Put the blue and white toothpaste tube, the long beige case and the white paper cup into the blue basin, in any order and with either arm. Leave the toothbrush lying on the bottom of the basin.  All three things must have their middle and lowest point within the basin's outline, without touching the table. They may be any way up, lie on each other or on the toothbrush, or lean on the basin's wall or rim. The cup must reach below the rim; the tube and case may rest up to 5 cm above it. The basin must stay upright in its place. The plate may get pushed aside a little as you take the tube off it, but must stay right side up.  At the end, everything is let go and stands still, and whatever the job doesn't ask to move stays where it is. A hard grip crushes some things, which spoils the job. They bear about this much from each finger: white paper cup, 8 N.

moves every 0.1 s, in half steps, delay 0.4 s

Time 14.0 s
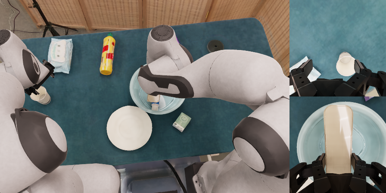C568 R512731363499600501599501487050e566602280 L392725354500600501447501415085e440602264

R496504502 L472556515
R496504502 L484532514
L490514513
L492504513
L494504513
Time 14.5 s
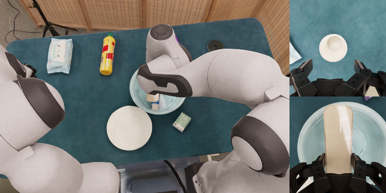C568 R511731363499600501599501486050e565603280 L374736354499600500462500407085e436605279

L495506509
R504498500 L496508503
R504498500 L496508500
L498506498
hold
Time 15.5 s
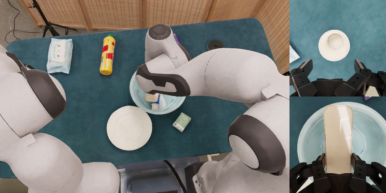C568 R511732363500600500599500485050e564603281 L372740356500600500461500408085e436607285

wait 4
L502498498
L502498498
R500508496 L500504500
R500516496 L498510502
R501538494 L494526503
R501560492 L489540505
R501576494 L490560503
R498584498 L489574505
R498580502 L498578504
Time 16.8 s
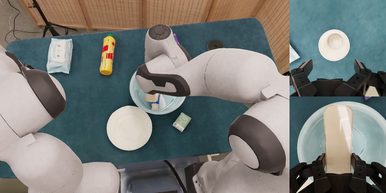C568 R511732363500600500599500485050e563603281 L372739356500600500461500408085e435608286

R496572503 L506576503
R493558505 L519562496
R494546503 L531550492
R492532503500500500516 L536534486
R492524503500500500516 L538524484
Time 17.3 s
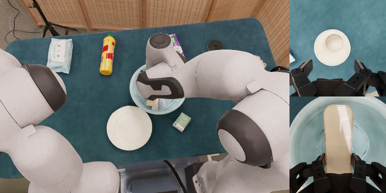C568 R512742361500600500599500485050e559605284 L372747355502600500461501408085e434610290

R490518503500500502516 L534516488
R489516505500500502507 L533510492
R489502505 L527504495
R489490505 L522500499
R493458505 L518496500504496502485
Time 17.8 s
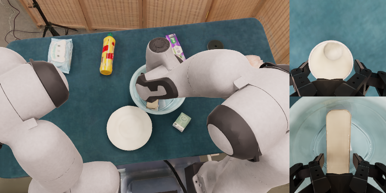C568 R512747361501600500599499485062e556606287 L376754354501600499460499408085e434612294

R498428502 L516496502504496502485
R521394492500500500519 L516496502504496502487
R546370485500500500519 L516496502
R590376473502502498518 L512498499
R624392460502502498506 L506498499
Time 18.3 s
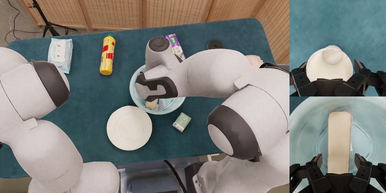C568 R511746362500600500599500484066e557606286 L378755352501600498460499409077e435612294

R661428447 L500486500
R685454436 L496474500
R696470429 L496444500
R696476425 L497418496
R692476426e602534339 L501380492
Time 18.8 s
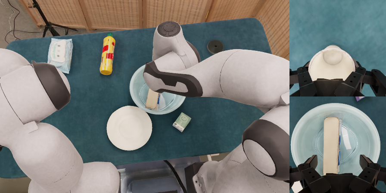C568 R518728362500600499599500486085e570602277 L381755353500600500461500408070e435611292

R688474428e582544335 L507352493
R685472432506498501500 L531352492
R683472433506498501500 L553362494498498500500
R662476439506498501500 L595400495498496500500
R642478444506498501500 L629434495498494500500
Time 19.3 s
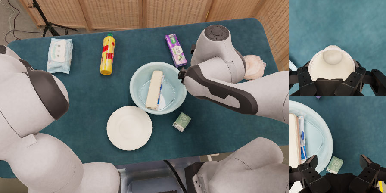C568 R555722352500600498599499484085e592603256 L381744354499600501462500408070e437607283

R604484458506498499500 L666470496496494502500
R576488467504498497500 L686492494494492501500
R545494477503498494500 L694500493494490503500
R526498483503496494500 L692502495496490503500
R516500488503496494500 L688498496496490503500
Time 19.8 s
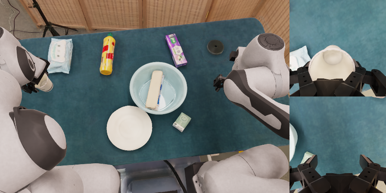C568 R584718343498600498599501483085e599610235 L393723355501600502464502407070e440601262

R514500488503498494500 L687496500498488504500
R513500490503498494500 L689496505498488502500
R513500490503498494500 L693496507498486500500
R511498489 L694498509498486498500
R507498491e512514481 L694500511498486498500
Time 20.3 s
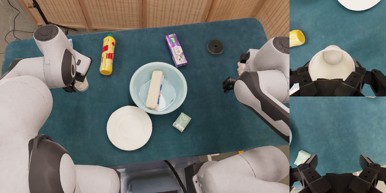C568 R592717341497600499599502484085e599613229 L435722356500600501471501404070e445601253

R505496495e514514486 L693500519496488500500
L694504527496490500500
L675510533494492499500
R496500502 L659516533492492499500
R496502503 L619518532490494499500
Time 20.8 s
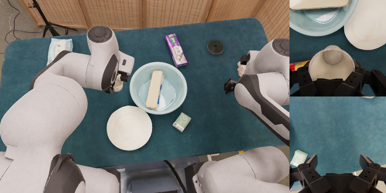C568 R593717339500600500599500486085e599613227 L469721355500600502479502402070e449601252

R496502503 L589518531490496499500
R496502503 L551516526490498499500
L528514521492498499500
L514512518492498499500
R504502502 L508510515492498499500
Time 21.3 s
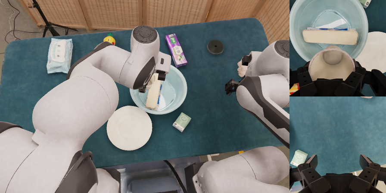C568 R594716339500600501599501485085e600615225 L502720356500600504484504401070e455601259

R506500503 L508508513492498499500
R504500502 L508508515492498499500
R504500502 L506510515494500501500
R504500502 L505510513
R504500502 L501508510
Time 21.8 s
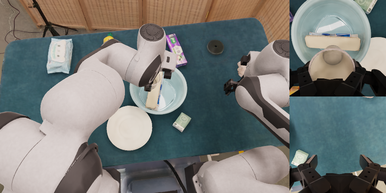C568 R593717339499600501599501485085e601615225 L505720357500600503484503401070e457601263

R504500502 L497504506
R504500502 L494498501
R504500502 L494494499
L494494497
L495494495
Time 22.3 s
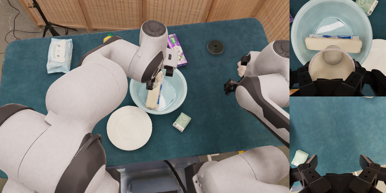C568 R593717339499600501599501485085e601615225 L507722359500600500485500401070e458602267

L495494495
L495494495
L495494495
L495494495
L495494495
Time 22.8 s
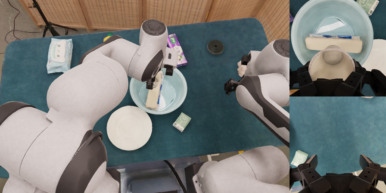C568 R593716339500600500599500484085e601615226 L507722359500600499485499401070e458602268

L495498495
L497500496
L497502496
L498502498
hold
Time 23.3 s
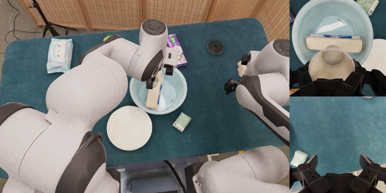C568 R594717339500600500599500484085e601615226 L507721359500600500485500401070e458602267

hold
hold
hold
L512502501
L522502501
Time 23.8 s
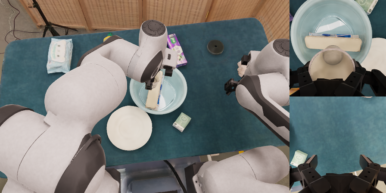C568 R594717339500600500599500484085e601615226 L506721359499600500485500401070e458602266

L548504502
L570506502
L600510504
L620514508
L621522513498494498500
L613528516496494500500
L586544518496494500500
L564554518496494500500
L544566517496494500500
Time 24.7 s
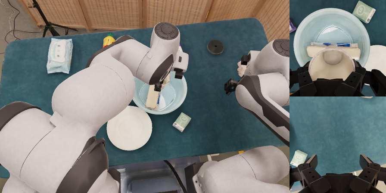C568 R593717339500600500599500485085e601615226 L517720356500600502482502402070e460602268

L532572516496494500500
L527582513496494500500
L525588511498494498500
L523596511498492498500
L519600508498492498500
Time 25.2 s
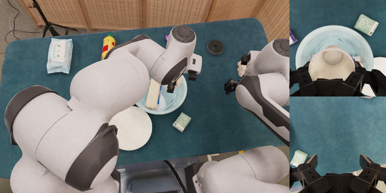C568 R593717339500600500599500485085e601615226 L528726357499600501482501402070e464604275

L517594506498492500500
L515586508498494500500
L513574508498494500500
L515564508500494500500
L515552508500494500500
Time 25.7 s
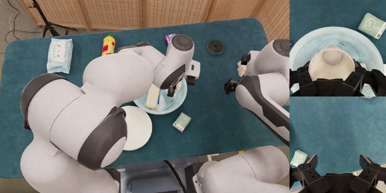C568 R593717339500600500599500485085e601615226 L529738358500600501482501402070e467607284

L515544508500492500500
L515534508500492500515
L515528508500492500515
L515522508500494500513
L515520508500494500500
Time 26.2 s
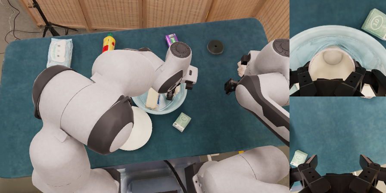C568 R593717339500600500599500485085e601615226 L529748358500600500482500402070e470611290

L513512510500494500500
L513504510500494500500
L513486510
L513470508
L509446505
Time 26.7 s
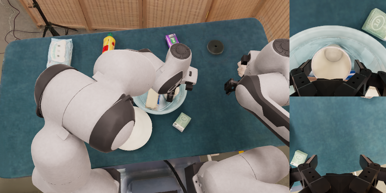C568 R593717339500600500599500485085e601615226 L529750357500600500482500402085e470611291

L506426501
L506392497
L507366491
L507358489
L506358487
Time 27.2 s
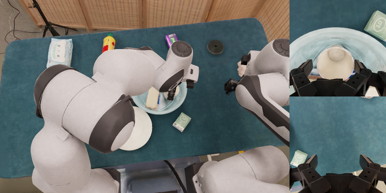C568 R593717339500600500599500485085e601615226 L530746359500600501483501401085e470611289

L504388486
L504418486495500495500
L504458486495500495500
L506484487493502495500
L507498489492502497500
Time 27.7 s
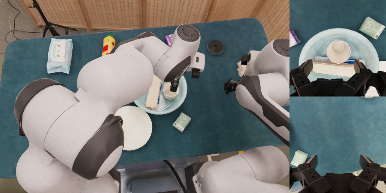C568 R593717339500600500599500485085e601615226 L530727360498600502485502401085e466606279

L507502489492502497500
L507502489492502497500
L507502491492502497500
L507500493494502497500
L504500497
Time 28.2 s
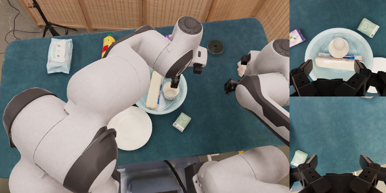C568 R593717339500600500599500485085e601615226 L530716360498600503485503401085e463604273

hold
hold
hold
hold
hold
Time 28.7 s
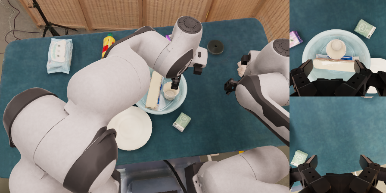C568 R593717339500600500599500485085e601615226 L531717358500600500484500401085e463603273

hold
hold
hold
hold
hold
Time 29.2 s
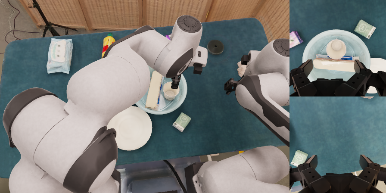C568 R593716339500600500599500485085e601615226 L531716358500600500484500401085e463604273

hold
hold
hold
hold
hold
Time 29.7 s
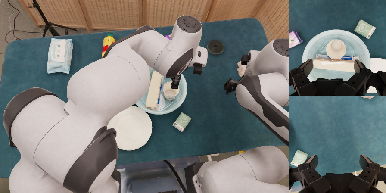C568 R593716339500600500599500485085e601615226 L531716358500600500484500401085e463604273

hold
hold
hold
hold
hold
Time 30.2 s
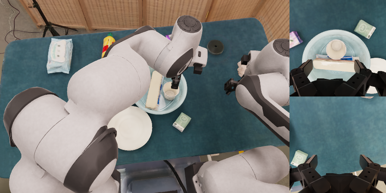C568 R593716339500600500599500485085e601615226 L531717358500600500484500401085e463604273

done
